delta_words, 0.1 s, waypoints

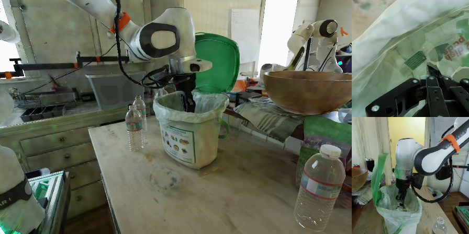R 41 218 581, 9 100 3, -16 -1 99, 3. Camera 369, -1 33 94, 100 3 0

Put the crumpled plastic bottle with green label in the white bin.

R down 38 away 6 tipaway 0 close 3
